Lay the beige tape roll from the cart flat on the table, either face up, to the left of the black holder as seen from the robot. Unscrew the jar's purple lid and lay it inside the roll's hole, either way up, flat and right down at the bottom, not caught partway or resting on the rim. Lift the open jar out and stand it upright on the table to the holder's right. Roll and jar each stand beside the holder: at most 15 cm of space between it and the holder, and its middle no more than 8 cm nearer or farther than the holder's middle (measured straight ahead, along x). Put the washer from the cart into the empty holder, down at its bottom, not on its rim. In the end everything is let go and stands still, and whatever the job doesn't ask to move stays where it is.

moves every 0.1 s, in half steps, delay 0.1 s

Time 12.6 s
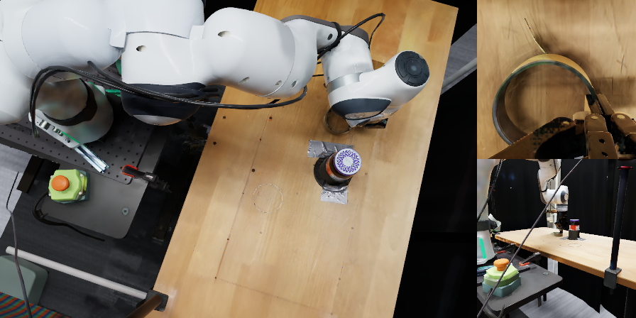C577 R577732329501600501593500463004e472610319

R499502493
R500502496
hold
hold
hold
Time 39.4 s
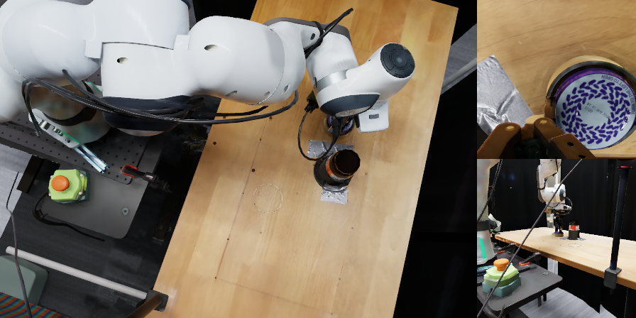C577 R568730331499600501561500579066e467604313

hold
hold
hold
R499500497499500502514
R499500497499500502510
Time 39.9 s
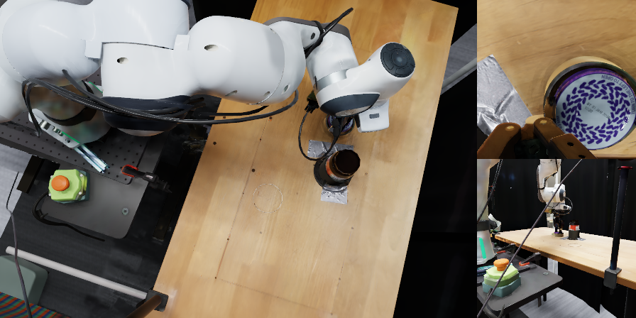C577 R568730332499600501560500580066e467604313

R499500497499500502510
hold
hold
hold
hold
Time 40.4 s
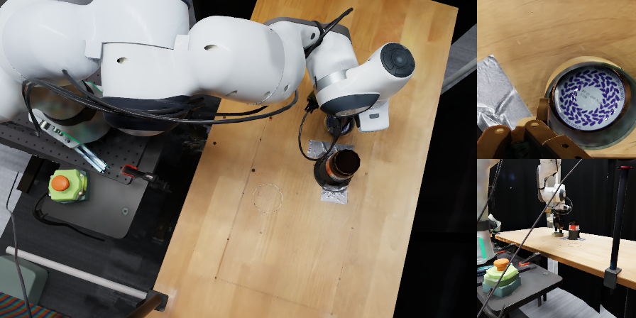C577 R568730332499600501560500580075e467604313

hold
hold
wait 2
R503470499
R503440499
R503396499498500499506
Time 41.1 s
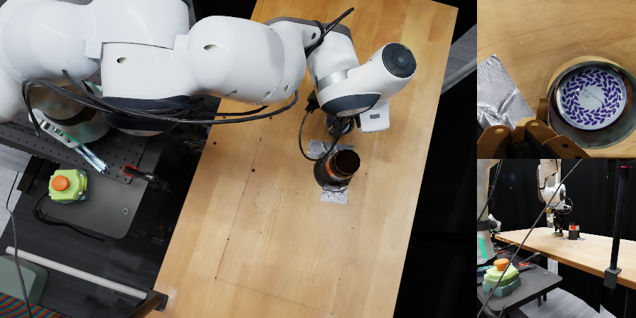C577 R568728331498600501560500580075e466602313

R499360502498500499506
R493338492498500499508
R488332480
R480370451498504499505
R475412431
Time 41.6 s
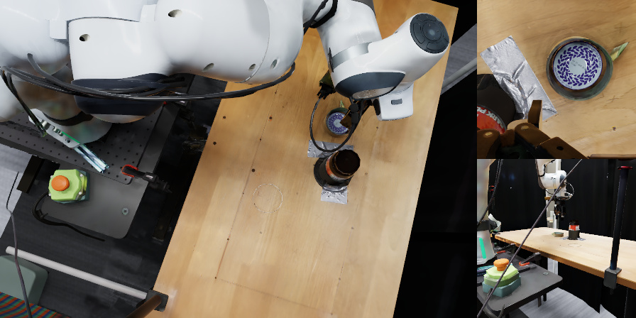C577 R570702329499600501561500579085e460593314

R472448415500506500500
R473478439
R472494438499504502500
R472498433499506502500
R470498423499506502500
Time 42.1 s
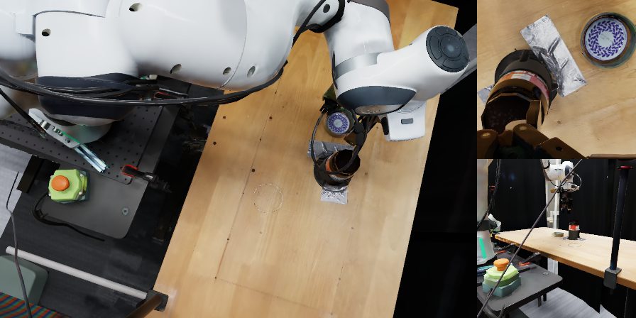C577 R568695316499600501563500577087e455589311

R474496434
R473510431498506499500
R474522430498506499500
R473532427498506499500
R480552447
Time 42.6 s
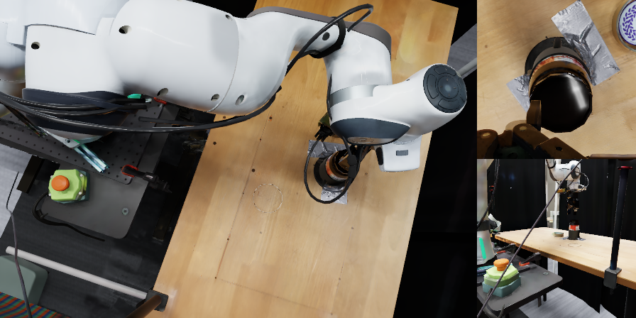C577 R564697301497600502566501575087e454589307

R491566470
R499572493
R504566502
R506556501497500494500
R508546497494500495500
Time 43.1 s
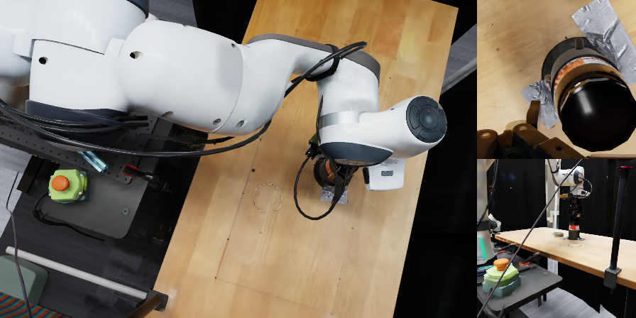C577 R561707298497600503567500574087e455591304

R509538496494500495500
R510528494492498494500
R510524494492500494500
R508524493492500494500
R508526493492500494500
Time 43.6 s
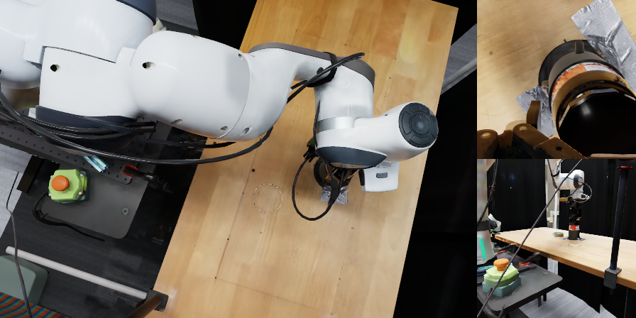C577 R561712298497600504567499574087e456594303

R508530493492500494500
R508528493491500495500
R507522495491500495500
R507516495492500494500
R510512494492500494500
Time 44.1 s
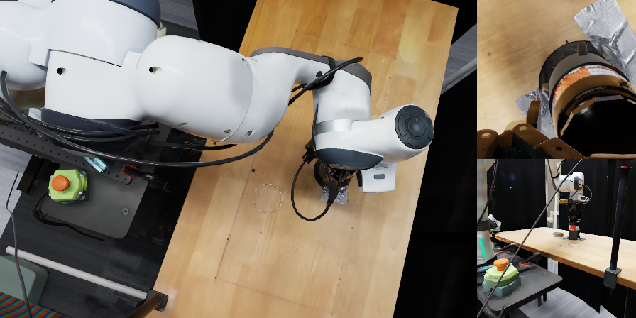C577 R561715298496600504567500574087e457595303

R508510493492502494500
R508510493494502495500
R505510496495502497500
R501506498
hold
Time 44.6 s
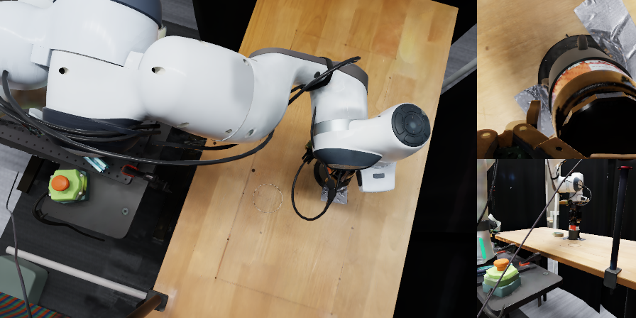C577 R562716297498600501567500574087e458595303

hold
R500498500500500500494
R500498500500500500494
hold
hold
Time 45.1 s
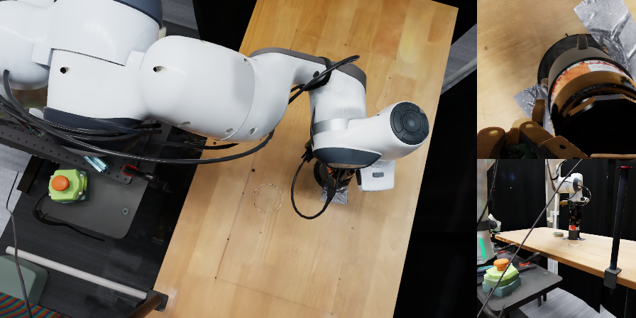C577 R562716297499600501567500574081e458595304

hold
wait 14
R498498499500500500460
R498500499500500500460
R498500499500500500460
R498500499500500500460
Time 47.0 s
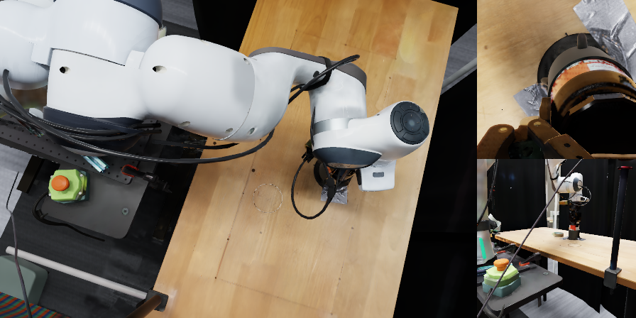C577 R563716297499600501567500574072e458595304

R498500499500500500460
R498500499500500500460
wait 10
R498474499
R498448499
R498404499
R500364500
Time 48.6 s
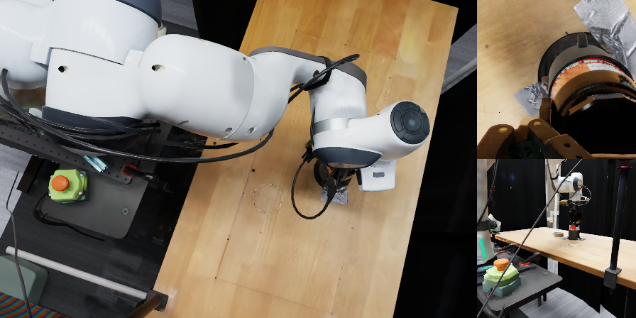C577 R563714297499600500567500574072e456593304

R496336495
R491324486502502501490
R477370461504504502490
R464418436504508502490
R459464427505510503490
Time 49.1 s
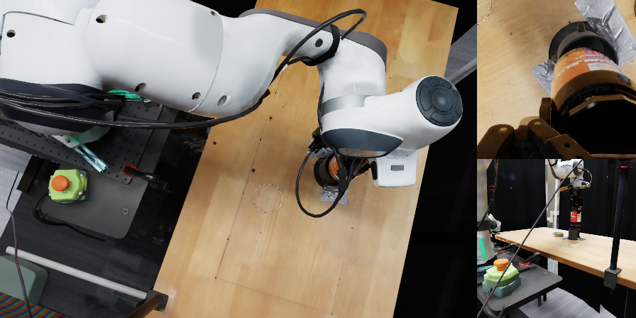C577 R562691293500600498570501572072e450585307

R456494425507510504490
R456506429507510504490
R461504432506510501490
R467510438505510498490
R473518439505508496490
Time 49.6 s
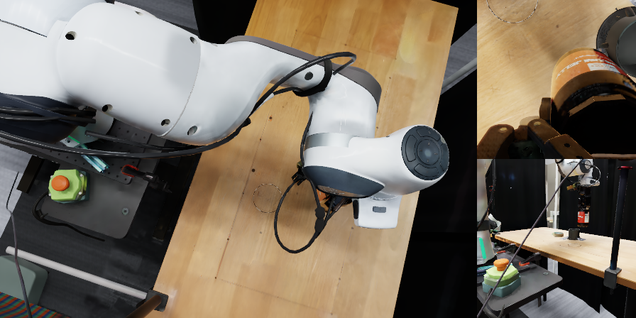C577 R551693275497600499576503565072e445583303

R478524443505508496490
R487544464505504496490
R500560482505502494490
R511568497505500494490
R519554503505498494490
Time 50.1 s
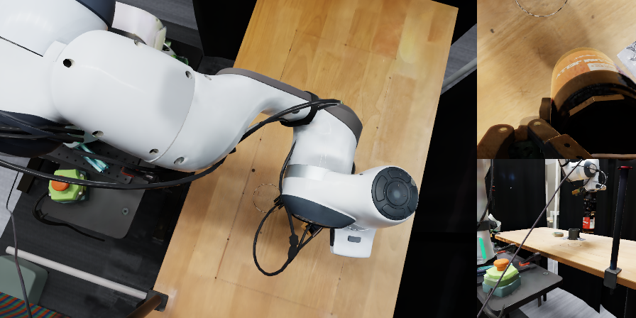C577 R545702266497600499579503561072e444584300

R521546502503498495490
R525536500
R525530500
R525522500
R525518500
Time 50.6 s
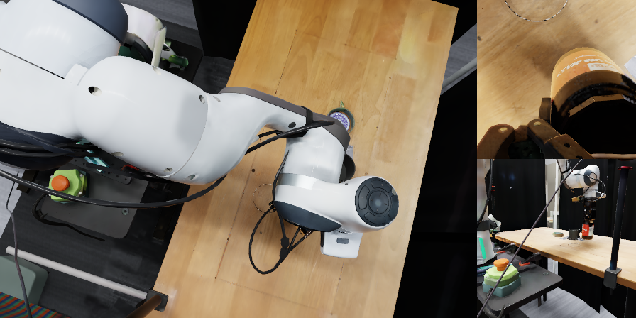C577 R544712267498600501580501560072e447588297

R525514500
R523514499
R523514499
R523514499
R523514499
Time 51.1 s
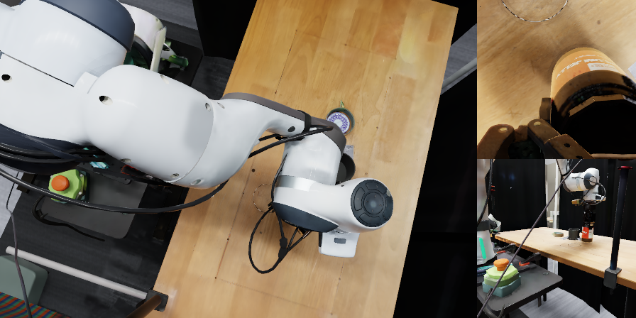C577 R544716267498600501579501561072e448589296

R523510499
R523504499
R523504499
R523504499
R523504499
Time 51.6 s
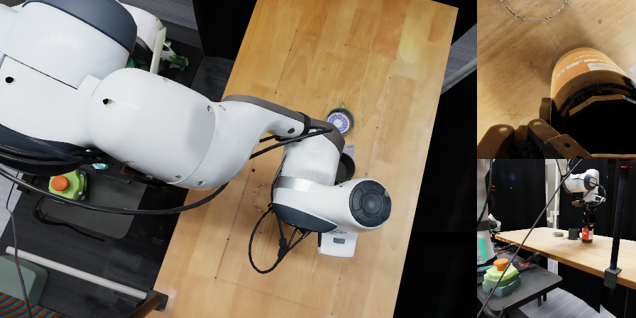C577 R545717267498600501579501561072e448590296

R521504500
R519502499
R513502498
R508502497
R502502496
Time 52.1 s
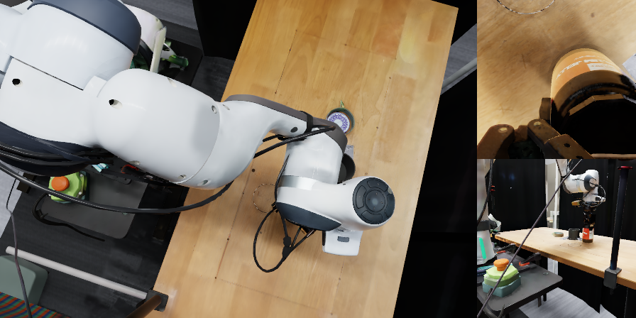C577 R548717267500600500579500561072e449591296

hold
R497502501
R495502502
R495502502
R495502502
R495502502
R495502502
R495502502
R495502502
R495502502
R495502502
R495502502
R495502502
R495502502
R495502502
R496502503
R496502503
R496502503
R497502501502500501515
R497502501502500501515
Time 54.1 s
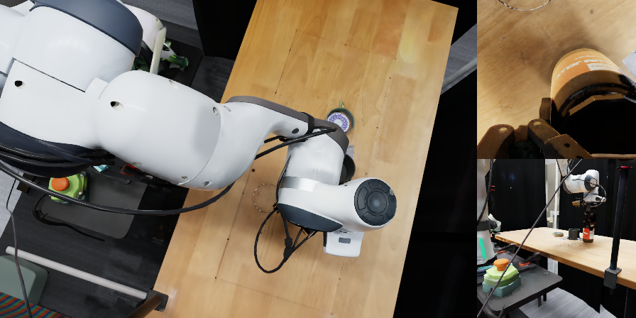C577 R548717267499600500579500561072e450591296

R497502501500500500515
R503498499501500498509
R505494498
R506492497
R506492497
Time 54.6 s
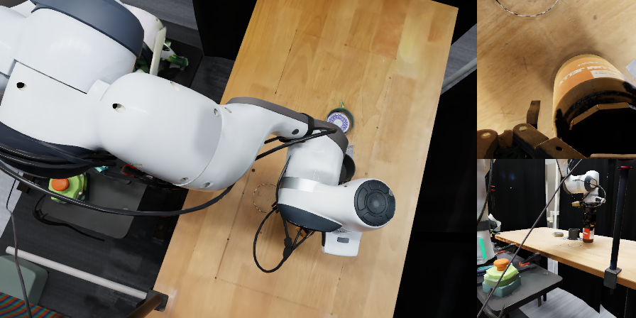C577 R546718267498600501579501561087e450592296

R506492497
R507492499
R504494500
R504496502
R503496504
R503470504
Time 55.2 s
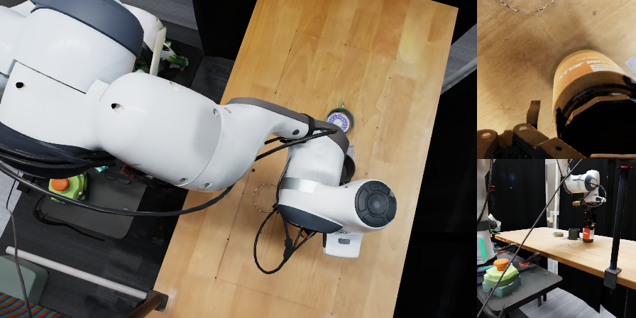C577 R547718266499600501579501561087e449591296

R501442503
R480410503
R456388506
R420414510
R392448516502498505500
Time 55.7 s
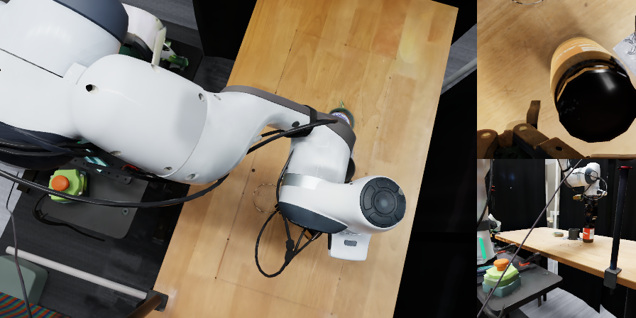C577 R547704265502600500579498561087e445585298

R377482519501498507500
R399500520502500505500
R407506519
R407508519502502501500
R398508519
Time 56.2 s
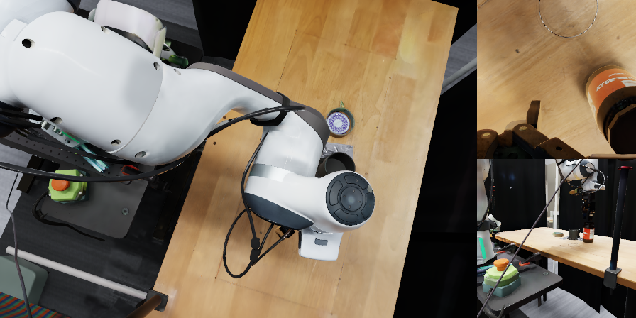C577 R532702266499600500579501561087e436577303

R418504514
R416504514503504499493
R411506514504506500493
R402510514504506500500
R424506512
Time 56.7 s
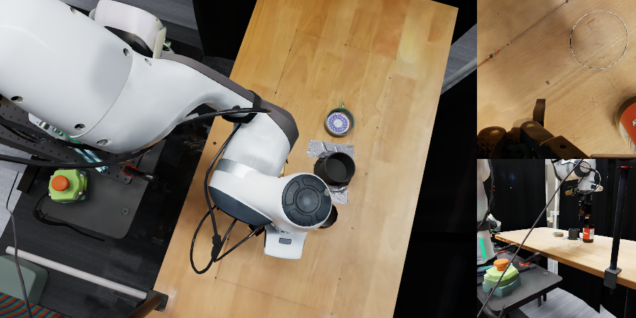C577 R516704267498600502581501559080e430571307

R422508511502506501494
R417508513504506502494
R407512514504508502500
R426506508503506499500
R424506507503506499494
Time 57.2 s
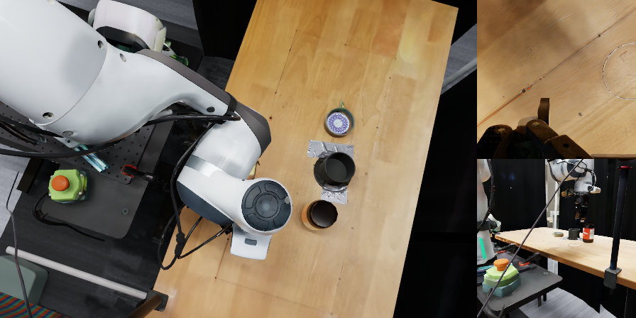C577 R500707268495600505583501555074e424568312

R417508508503508499494
R406510507504508502500
R425506506502506501500
R423506505502506501495
R420508506503508499495
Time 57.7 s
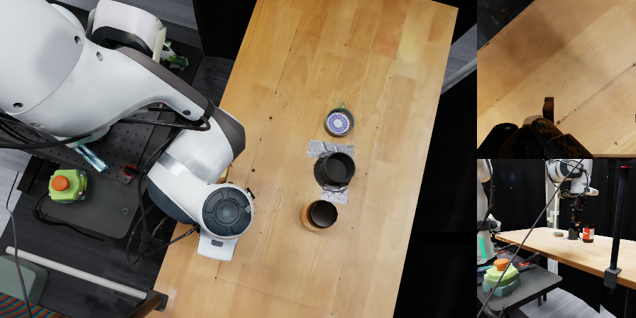C577 R486710269494599508586501552067e419565316

R409510506503508499500
R428506503503506499500
R426506504502506501494
R423508505502508501494
R411510505502508501500
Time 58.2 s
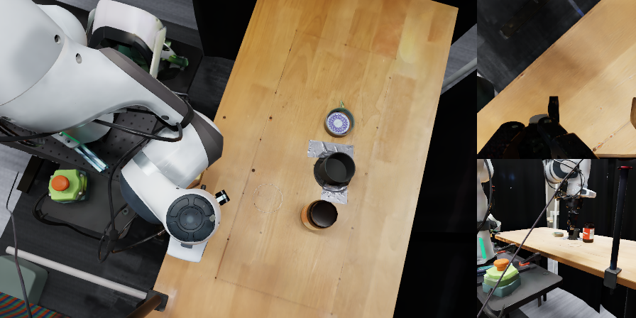C577 R472712270493599511588501548057e416564319

R430508504501506498500
R426508504501508498494
R421508504503508499494
R410510505503508499500
R430506504503506499500
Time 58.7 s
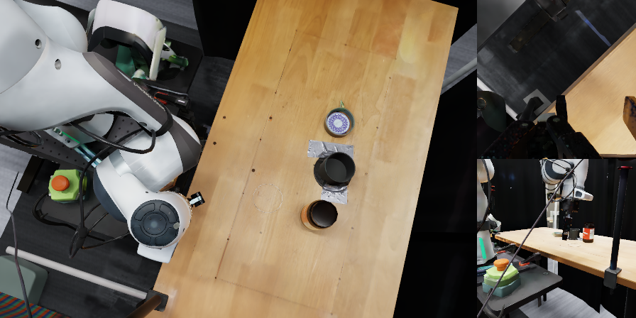C577 R457716271492599514590501543051e413563321

R428506503501506498494
R426508504503508499494
R414510505503508499500
R433508503500508500500
R431514502500506500500
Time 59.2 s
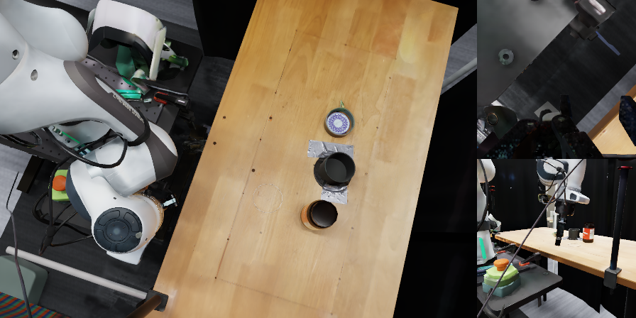C577 R443718272492598518592501539044e410562322

R428522503500506500500
R417530504502506501500
R434524501
R436534501500502500495
R446540499500500500495
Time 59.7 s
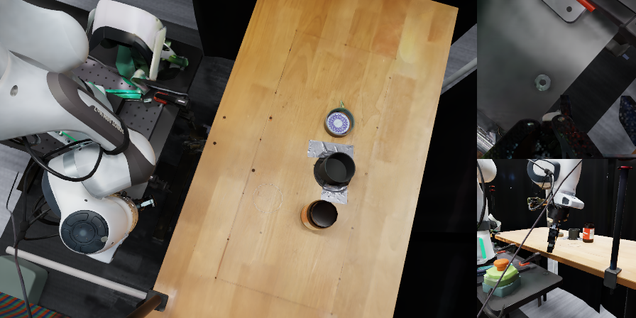C577 R431722273493598519594501534043e409562320

R447546502
R450546501
R458542498
R468538497
R477534497
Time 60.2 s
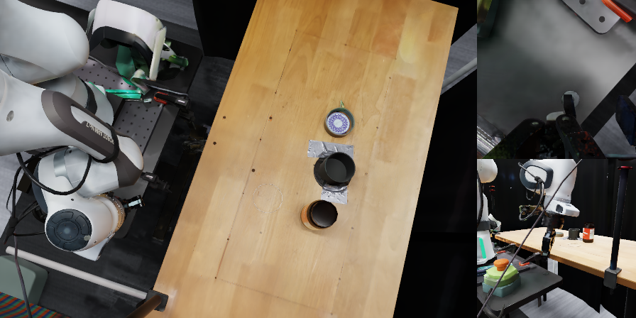C577 R424728274493598519594500534039e409563314

R481530497
R484528496
R484526496
R484526496
R485524494
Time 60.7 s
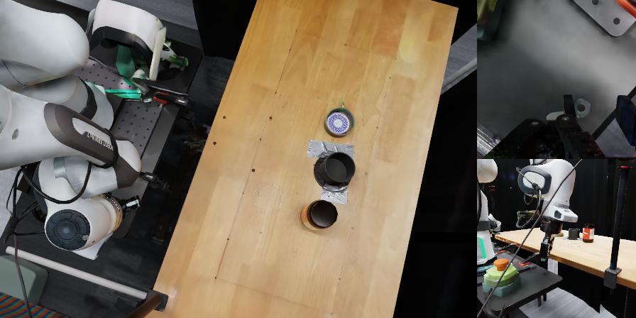C577 R422732274493598519594501534039e410565309

R487520495
R489514494
R492510494
R495508493
R493506492
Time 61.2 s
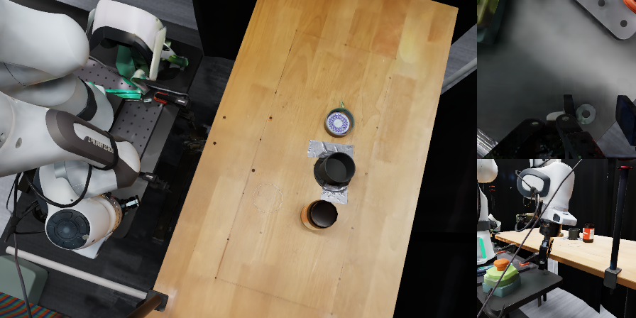C577 R421734274493598519594501534039e410566306

R495506493
R495506493
R497506494
R498504495
hold
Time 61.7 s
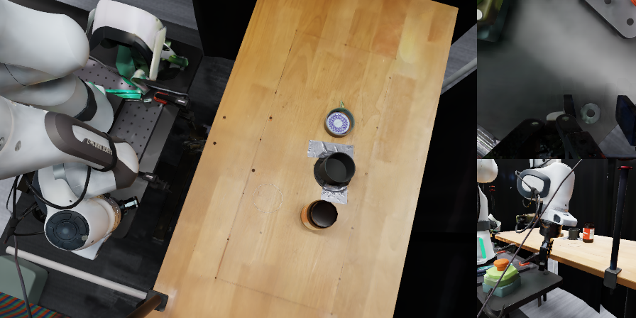C577 R420735273492598519594501535039e410567305

hold
hold
hold
hold
R503502499500500500493
R502506496500500500493
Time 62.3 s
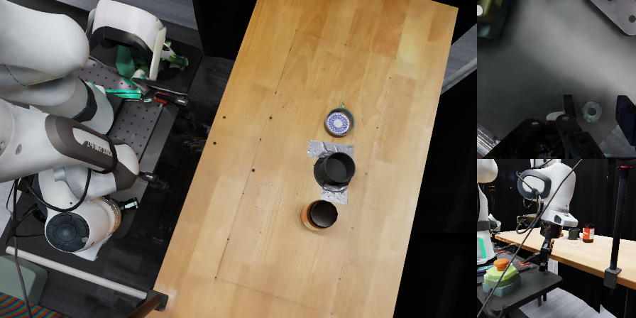C577 R420735273492598519594501535037e410567304

R502510496500500500490
R503514495500500500495
R502514496
R501514498
R501512498
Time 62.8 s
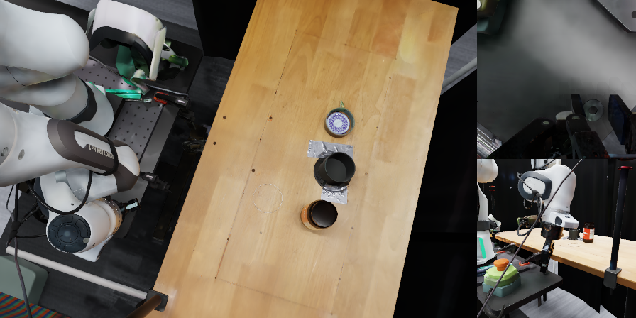C577 R420737272492598519594500535027e411568302

R502510501
R502508501
R502508501
R503508499
R503508499
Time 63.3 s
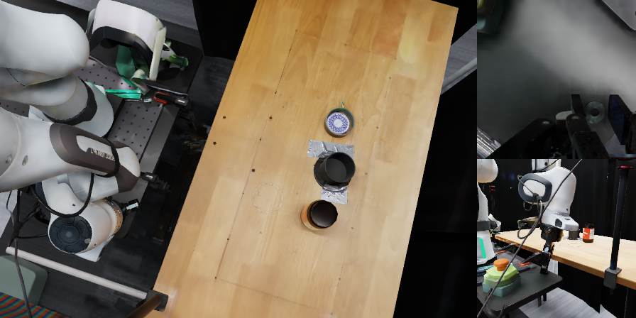C577 R420738273492598519594500535027e411569300

R503506499
R502504501
hold
hold
hold
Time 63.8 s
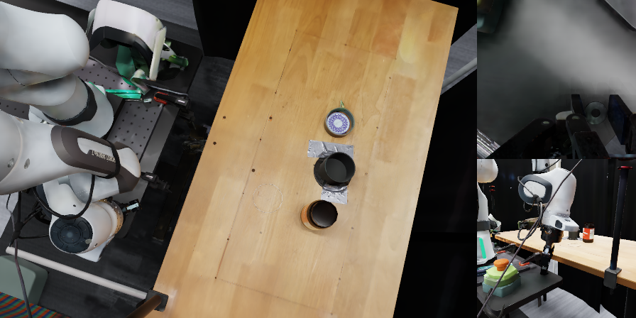C577 R420739272493598519594500535027e412569299

R502496501
R502490501
R502490501
R502490501
R502490501500502500473
R502490501500502500473
R501492503500502500476
R501492503502502501485
R500494504502502501494
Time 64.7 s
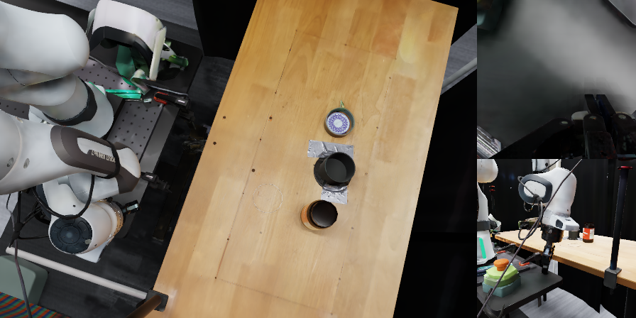C577 R420738272493598518594500535003e411569299

R501494507
R501496507
R501498507
R502500505
R502500505
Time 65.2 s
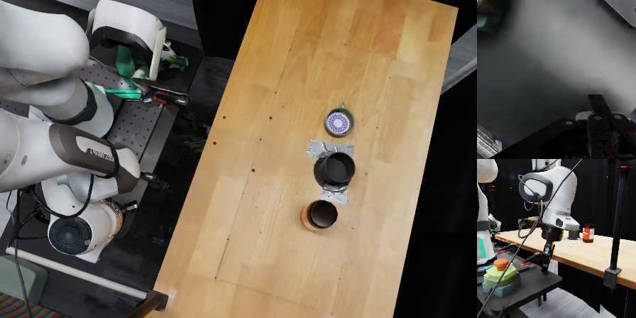C577 R420738272492598519594501535000e411569300

hold
hold
hold
hold
hold
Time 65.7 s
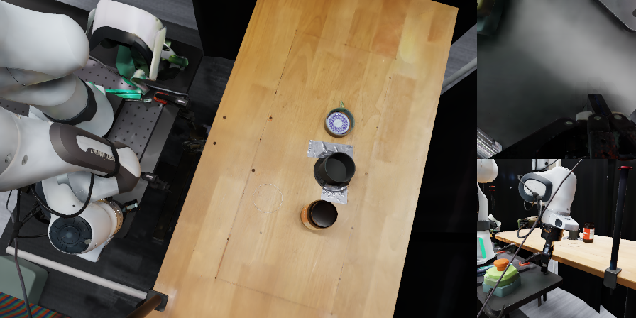C577 R420738273492598519594500534000e411569300

hold
R501496498500500500540
R500492496500500500540
R500492496500500500537
R500494496500500500528
R502496496500500500520
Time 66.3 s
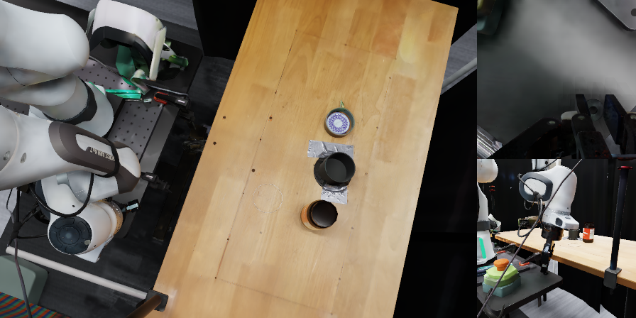C577 R420737272492598519594501534028e411568301

R501500498500500500511
hold
hold
hold
R500506500500500500491
R499510502500500500491
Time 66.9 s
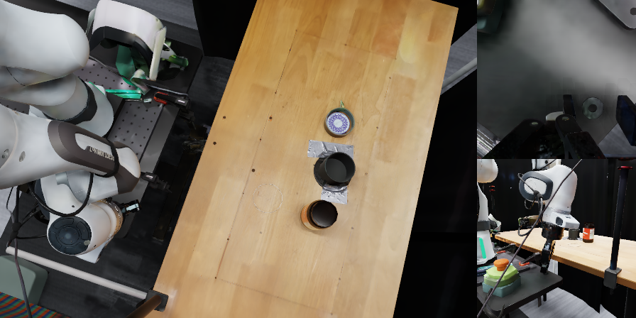C577 R420736272492598519594501534037e411568302

R499512502500500500490
R498516504
R499518502
R499520502
R500520500
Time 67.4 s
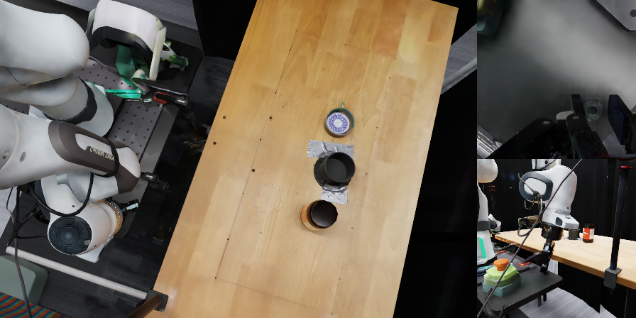C577 R420737273492598520594501534026e411568301

R501520498
R500518496
R501520494
R502520492
R503520490
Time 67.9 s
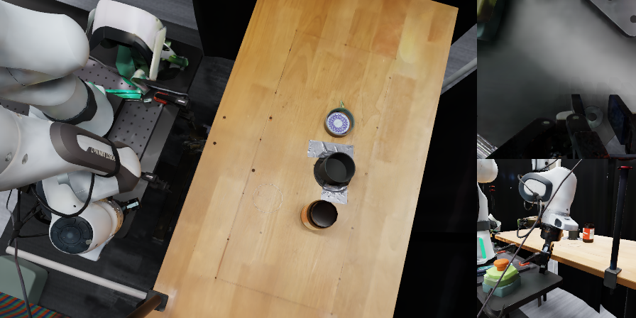C577 R420738274492597521594500534026e411569300

R501518489
R501518489
R502516488
R502516488
R500514491
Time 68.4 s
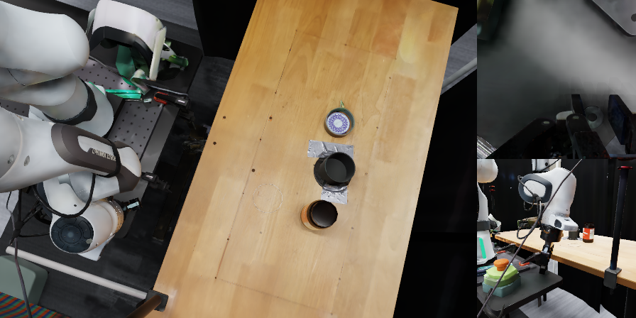C577 R420739273492598520594500534026e412569299

R499512493
R498506495
R497504496
R497504496
R497502496
R497500496
R497500496
R497500496
R497500496500498500473
